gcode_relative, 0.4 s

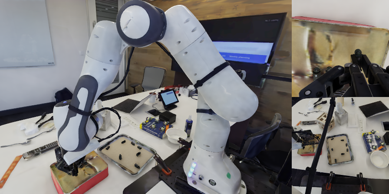R 424 352 101, -1 0 -100, -15 99 1, 14. Camera -131 487 664, 65 -68 -35, -70 -71 6

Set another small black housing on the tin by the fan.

G91 G1 X1.0 Y1.2 Z-9.6 A0.0 B0.0 C0.0 S0.0
